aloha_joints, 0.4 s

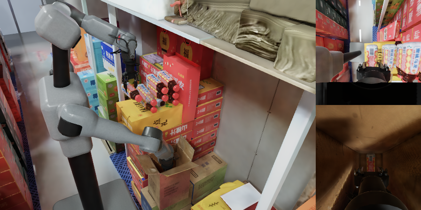R joints 3 69 -97 55 139 -20 25, 508 -162 123, 14 4 -99, 3 -100 -3, 75. L joints 76 79 -57 -107 90 -32 -62, 359 93 741, -6 -3 -100, 99 9 -6, 56. Camera -7 -1054 1428, 36 75 -55, 90 -43 0
[1.328, 1.380, -0.997, -1.866, 1.572, -0.555, -1.090, 0.63, 0.054, 1.205, -1.697, 0.960, 2.424, -0.355, 0.428, 0.83]

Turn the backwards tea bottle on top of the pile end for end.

[1.380, 1.385, -1.010, -1.892, 1.572, -0.571, -1.023, 0.43, 0.059, 1.209, -1.706, 0.960, 2.426, -0.354, 0.426, 0.82]
